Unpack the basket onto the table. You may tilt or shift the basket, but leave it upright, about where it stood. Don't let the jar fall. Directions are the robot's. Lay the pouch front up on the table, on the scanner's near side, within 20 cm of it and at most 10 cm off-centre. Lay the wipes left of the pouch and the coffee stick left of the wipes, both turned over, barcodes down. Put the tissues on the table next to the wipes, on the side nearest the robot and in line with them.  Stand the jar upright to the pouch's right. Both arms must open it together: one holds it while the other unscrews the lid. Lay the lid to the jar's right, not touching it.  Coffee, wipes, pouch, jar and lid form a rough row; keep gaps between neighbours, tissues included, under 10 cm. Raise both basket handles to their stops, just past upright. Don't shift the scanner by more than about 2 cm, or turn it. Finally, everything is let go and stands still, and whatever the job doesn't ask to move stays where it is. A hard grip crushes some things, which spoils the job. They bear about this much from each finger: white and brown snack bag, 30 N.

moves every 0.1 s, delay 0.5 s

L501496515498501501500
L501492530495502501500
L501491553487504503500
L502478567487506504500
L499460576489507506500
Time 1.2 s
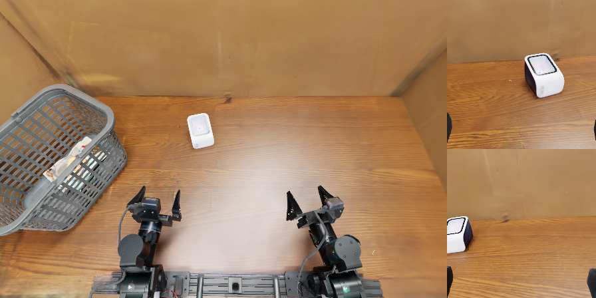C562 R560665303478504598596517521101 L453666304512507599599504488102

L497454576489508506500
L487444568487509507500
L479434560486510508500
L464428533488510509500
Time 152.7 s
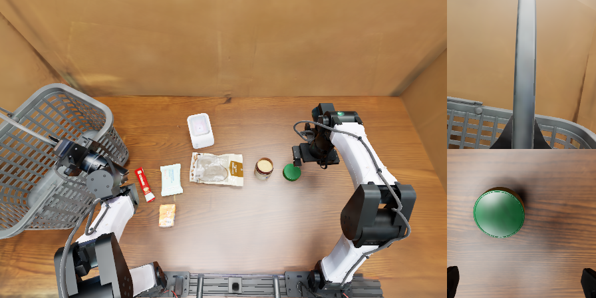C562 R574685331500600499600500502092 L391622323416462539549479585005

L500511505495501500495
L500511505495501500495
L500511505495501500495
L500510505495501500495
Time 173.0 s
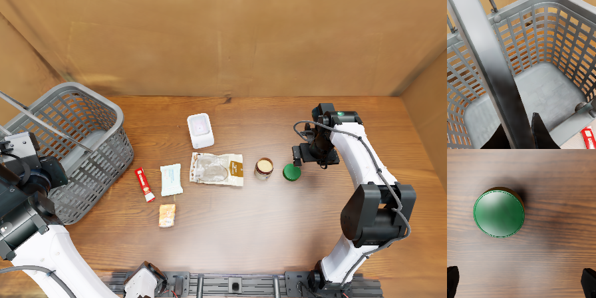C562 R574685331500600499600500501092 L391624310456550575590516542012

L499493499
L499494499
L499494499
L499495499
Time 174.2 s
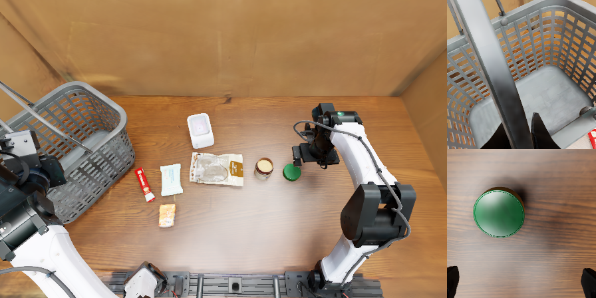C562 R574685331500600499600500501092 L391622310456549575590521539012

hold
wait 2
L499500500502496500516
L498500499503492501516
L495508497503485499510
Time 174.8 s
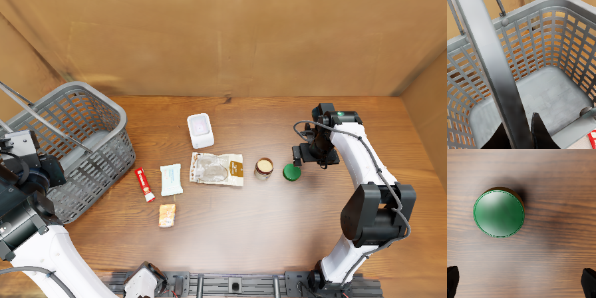C562 R574685331500600499600500501092 L391622310456548575590520540012

L488529498501479493500
L480549499498474488500
L475563498496471485500
L475563497495470485500
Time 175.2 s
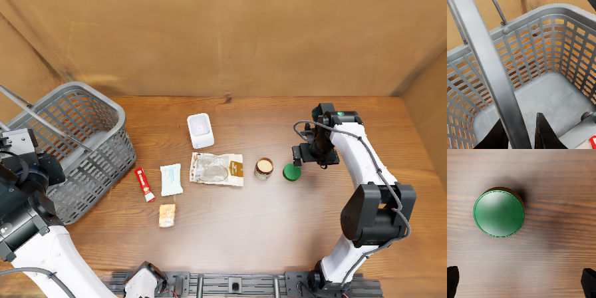C562 R574685331500600499600500501092 L391618311453542577588523541022

L476560495496471486500
L477558495495475488500
L479559496493478488500
L482559498490484488500
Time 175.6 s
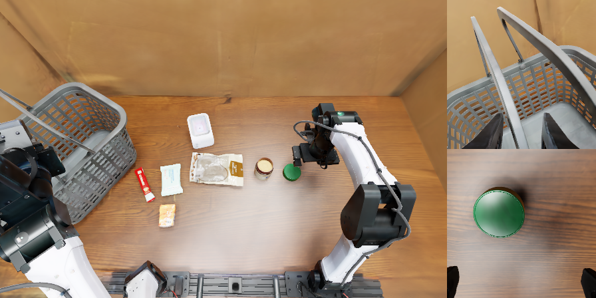C562 R574685331500600499600500501092 L393607311440526576580523555027

L485558501489489489500
L487558502488492489472
L488558503487493489472
L488558504487494490491
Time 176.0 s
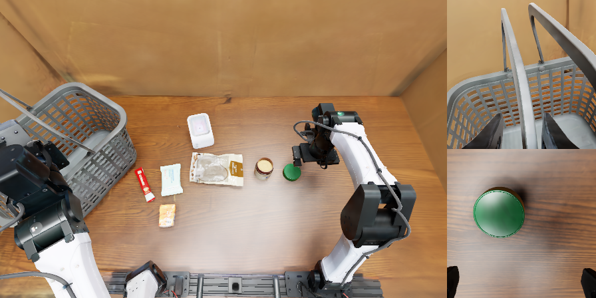C562 R574685331500600499600500501092 L390608310426522564567515572027

L490557506486497490494
L491555505487497490494
L492552504488497491494
L492552502488495491494
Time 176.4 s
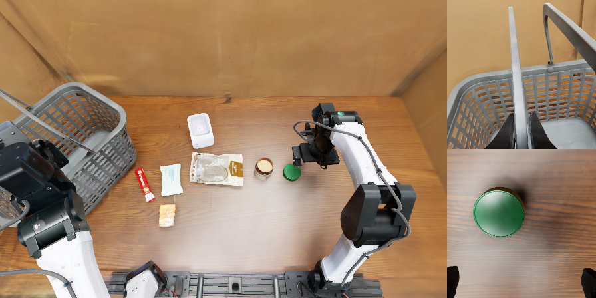C562 R574685331500600499600500501092 L388609309422522559562512578008

L491551500488494491494
L489550497488491491494
L488550494488488490494
L487550492488487491494
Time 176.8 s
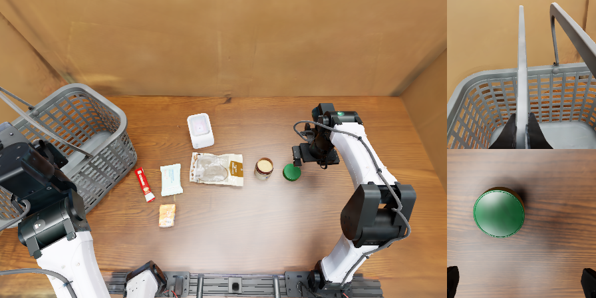C562 R574685331500600499600500501092 L388609308421521558561511579006

L487550492487487491494
L489550494486489492494
L490550496484490492494
L490550497484491493494
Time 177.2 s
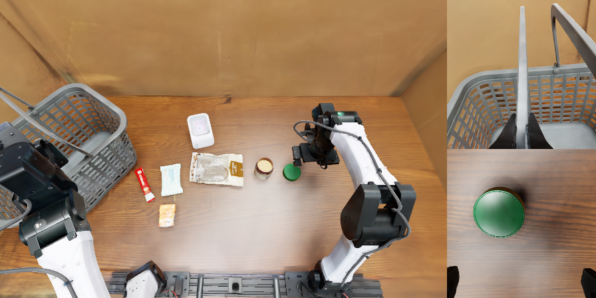C562 R574685331500600499600500501092 L388609308421521557560511579006

L490550497483491493494
L490550496484492493494
L489550496484492493494
L489550495484493492494
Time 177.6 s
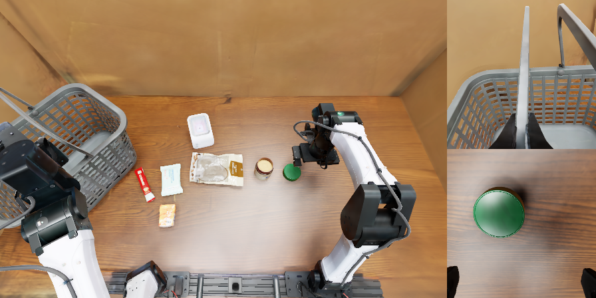C562 R574685331500600499600500501092 L387609308418521554556511582006

L489550495484493492494
L490550496484493492494
L490550496484493492494
L490550495484493492494
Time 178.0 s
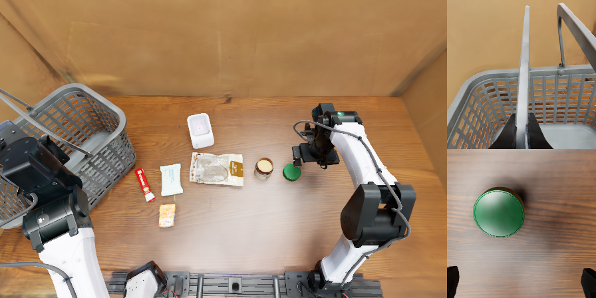C562 R574685331500600499600500501092 L388609308417521552555512583006

L489550495484493492494
L490550495485493493494
L490550496485493493494
L490551495484493492494
L490550495484493492494
L490550495485493493494
L500500500500500500494
hold
L499503499
L498506500
L498504501
L498501501
L497497499
L496493498498498499494
L494494497499496499494
L493494496500495500494
L491495494501494500494
L490495493501493500494
L488496492500491501494
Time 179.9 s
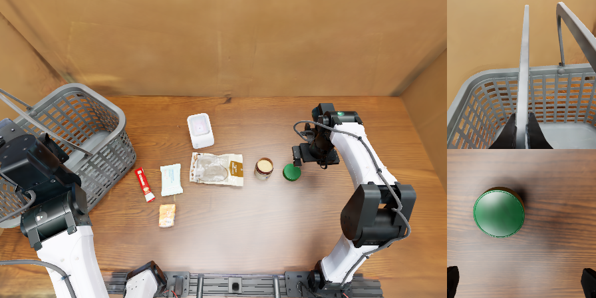C562 R574685331500600499600500501092 L387608309418522552555512582006

L487496490500490501494
L488499490499491502494
L489502489497491503494
L490504490496491504494
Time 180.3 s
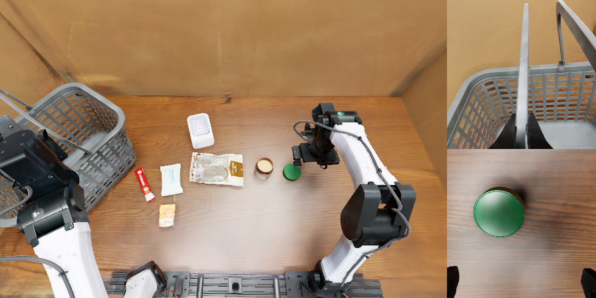C562 R574685331500600499600500501092 L387608310417524551555513583006

L491506490495491504494
L491507490494492504494
L492507490494493504494
L492506490494493503494
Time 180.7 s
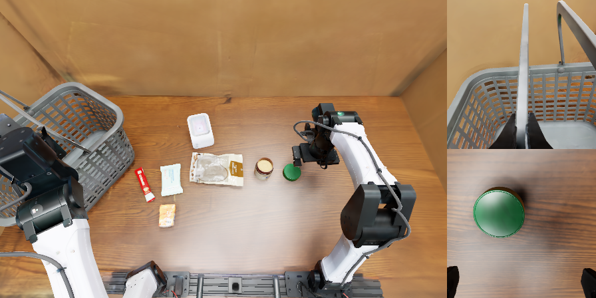C562 R574685331500600499600500501092 L386608310417524550554512584006

L492506489494493503494
L493505489495493502494
L493505489495493502494
L493505489495494502494
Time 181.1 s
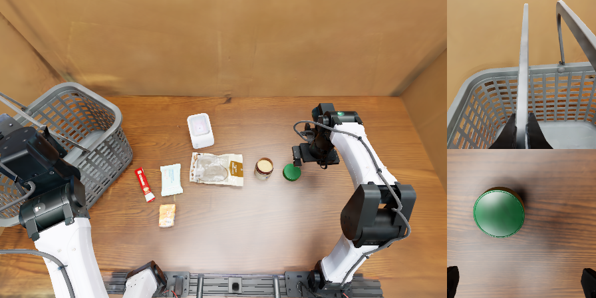C562 R574685331500600499600500501092 L386608310416523549552513584006

L493505489495494502494
L493505490495494502494
L494505490496494502494
L495504492496495501494
L496504494497497500494
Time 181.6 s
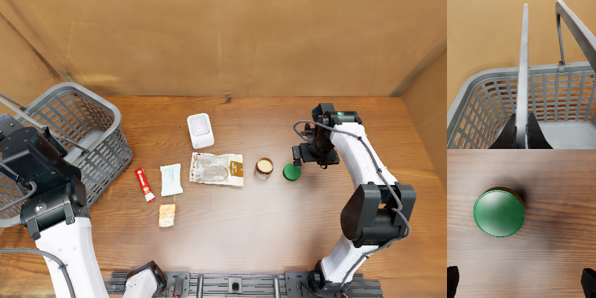C562 R574685331500600499600500501092 L385609310415522548552514585006

L498504496
L499503498
L499503498
L499503498
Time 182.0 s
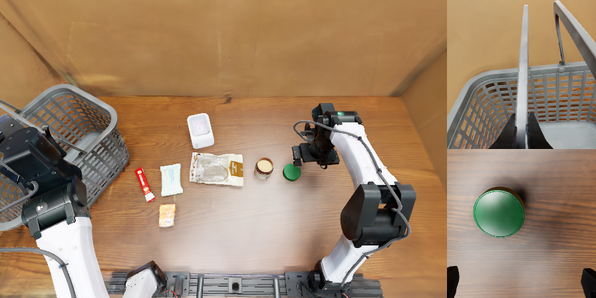C562 R574685331500600499600500501092 L384609309413521545548516586006

L499502499
L499502499
L499502500
L500502500
L500502501
L500502501
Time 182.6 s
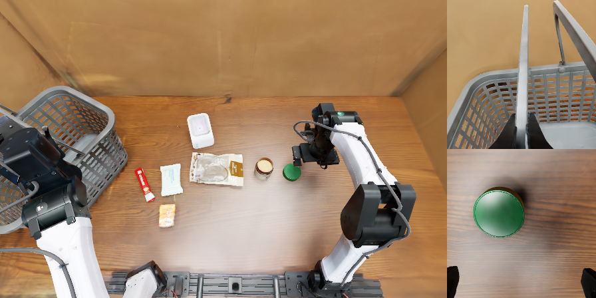C562 R574685331500600499600500501092 L384609308412521543547517587006

L500502501
L500502501
L500502501
L500502501
L500502501499501500534
L500502501499501500534
L502498506503502500522
L508486513509506500500
L509485513510506500500
L508487511509506500500
L511487508508505500500
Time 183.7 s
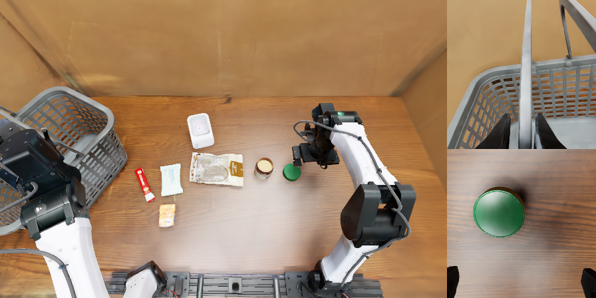C562 R574685331500600499600500501092 L382612305411524538543523587028

L514490502506504500500
L519490495505503500500
L524491489504501500500
L528495485
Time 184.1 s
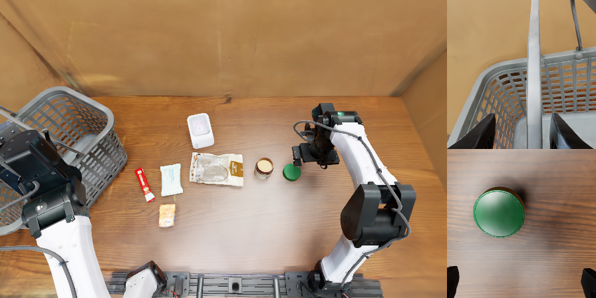C562 R574685331500600499600500501092 L381613305410525536542525587039

L528498482
L526501480501496500500
L524503479500495500500
L518504482500495500500
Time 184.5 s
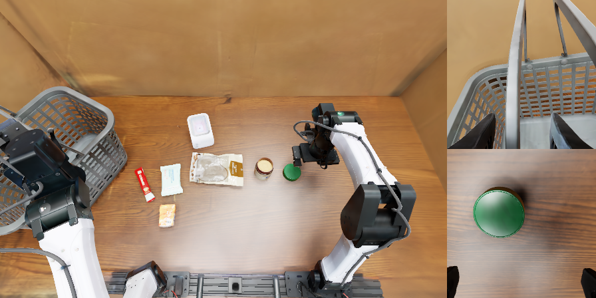C562 R574685331500600499600500501092 L386611307412523542547521586039

L513504484500495500500
L506504488500495501500
L501504491500495501500
L499505493499496500500
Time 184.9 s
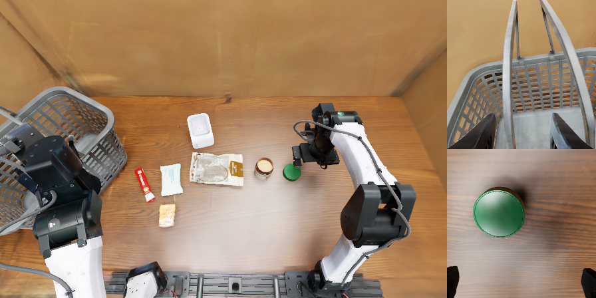C562 R574685331500600499600500501092 L397609303414522546550519585039

L499506495499497500500
L499505496
L499506496
L500504497
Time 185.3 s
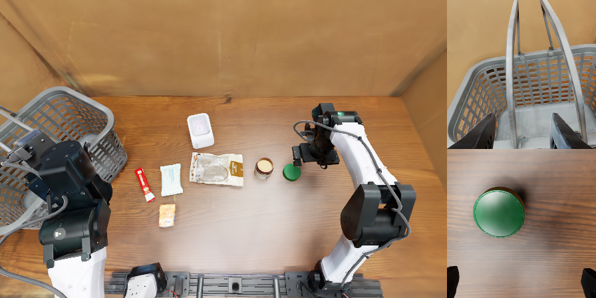C562 R574685331500600499600500501092 L401608300413522545549518585039

L500503498
L500501498
hold
hold
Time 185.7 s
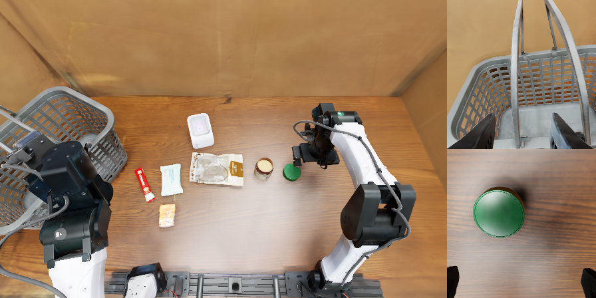C562 R574685331500600499600500501092 L401609300412522543547518586039

hold
hold
hold
hold
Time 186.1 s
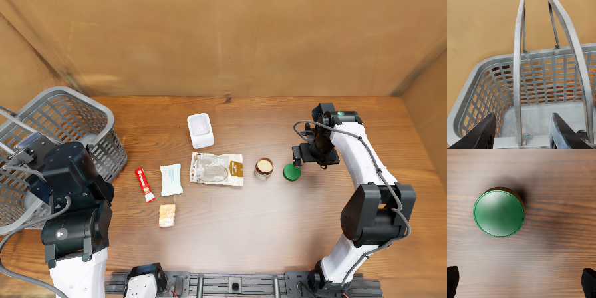C562 R574685331500600499600500501092 L401609299412522542546519587039

hold
hold
hold
hold
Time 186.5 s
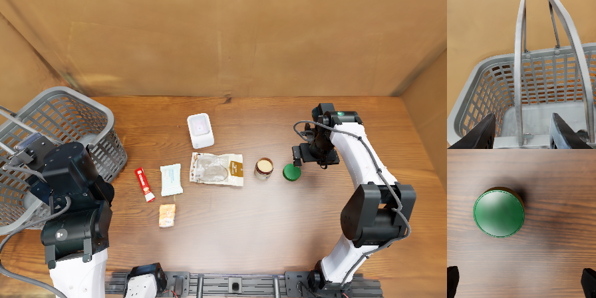C562 R574685331500600499600500501092 L401610299412522542546519587039

hold
hold
hold
hold
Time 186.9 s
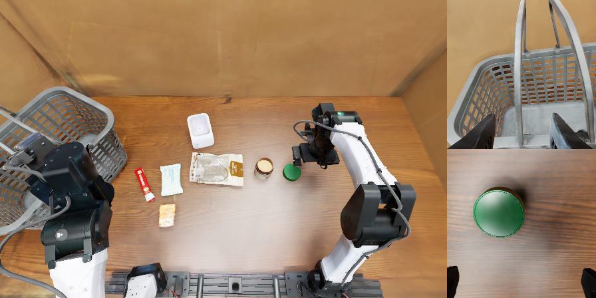C562 R574685331500600499600500501092 L401610299412522542546519587039

hold
hold
hold
hold
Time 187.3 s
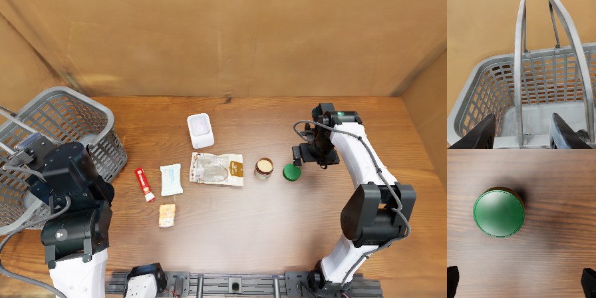C562 R574685331500600499600500501092 L401610299412522542546519587039

done
